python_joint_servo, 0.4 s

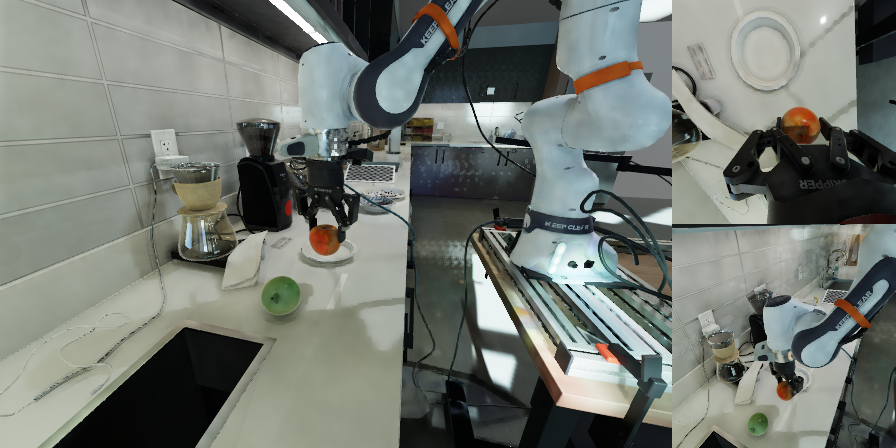R joints 27 13 -6 -129 0 141 -53, 504 191 111, 0 -3 -100, -96 28 -1, 67. Camera 358 720 340, 22 -91 -35, -97 -23 0
arm.servo_j([0.472, 0.222, -0.100, -2.243, 0.005, 2.455, -0.921])
arm.gripper.move(0.067)

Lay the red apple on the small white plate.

arm.servo_j([0.376, 0.190, -0.138, -2.280, 0.048, 2.470, -1.114])
arm.gripper.move(0.026)
